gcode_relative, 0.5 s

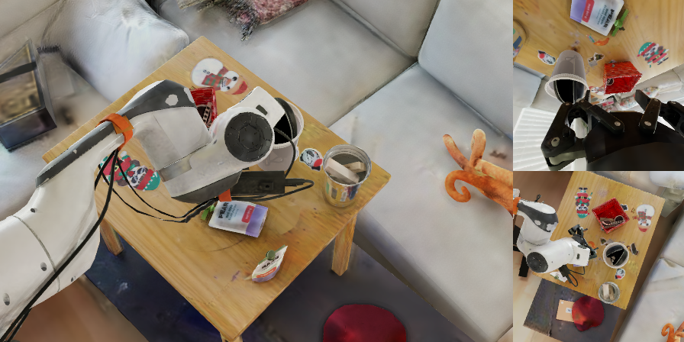R 643 -14 195, 37 43 -83, -65 75 10, 88. Camera 134 -441 1180, 42 29 -86, 57 -82 0

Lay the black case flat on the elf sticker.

G91 G1 X87.1 Y-16.6 Z-15.4 A-0.2 B-5.0 C4.5 S88.4
